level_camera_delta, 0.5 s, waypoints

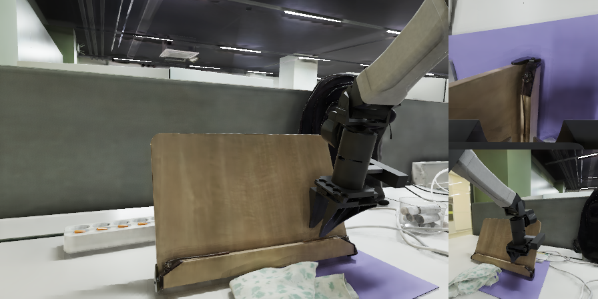R 188 201 556, -8 97 21, 36 23 -90, 28. Camera 281, 0 10 99, 100 -3 0

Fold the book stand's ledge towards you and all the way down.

R500508498500500500501
